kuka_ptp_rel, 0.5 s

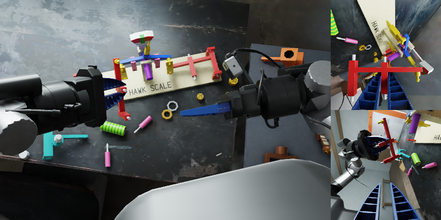R joints -14 -32 7 -72 -121 85 -118, 312 -85 159, 8 100 -6, 20 -7 -98, 18. L joints -37 56 -40 -110 80 46 -22, 400 40 164, 28 -70 -66, 87 -11 48, 12. Camera 126 7 869, 28 -7 -96, -23 -97 0

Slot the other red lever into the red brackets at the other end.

R: GRIP(19.1)
L: PTP_REL {A1 -5.30, A2 0.88, A3 -1.18, A4 3.44, A5 1.34, A6 5.10, A7 7.00}
L: GRIP(0.0)
